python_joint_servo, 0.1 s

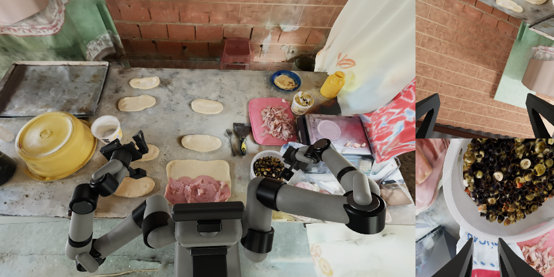R joints -33 129 -38 -133 -24 -39 -34, 275 -381 163, 13 2 -99, 64 77 10, 24. L joints 34 67 127 -140 19 -48 -78, 275 255 445, 94 -1 -34, -11 94 -33, 89. Camera -133 16 1102, 51 -3 -86, -5 -100 1
right.servo_j([-0.567, 2.257, -0.671, -2.321, -0.413, -0.675, -0.596])
right.gripper.move(0.024)
left.servo_j([0.591, 1.168, 2.215, -2.445, 0.327, -0.846, -1.363])
left.gripper.move(0.089)

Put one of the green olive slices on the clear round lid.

right.servo_j([-0.535, 2.214, -0.618, -2.393, -0.302, -0.575, -0.752])
right.gripper.move(0.026)
